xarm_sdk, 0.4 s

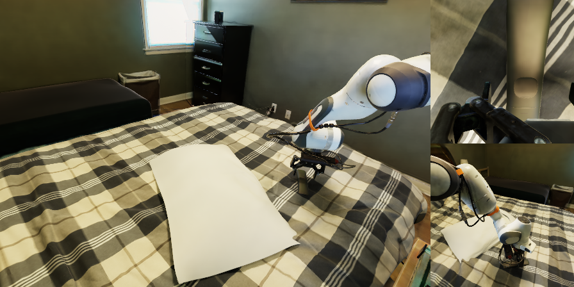R 547 -338 80, 1 0 -100, 81 59 1, 88. Camera 189 553 747, 65 -56 -51, -63 -78 6
arm.set_servo_cartesian([546.7, -337.7, 79.7, 179.5, 0.1, 126.4])
arm.set_gripper_position(850)

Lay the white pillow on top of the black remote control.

arm.set_servo_cartesian([554.0, -324.3, 177.0, 180.0, -0.1, 142.7])
arm.set_gripper_position(846)
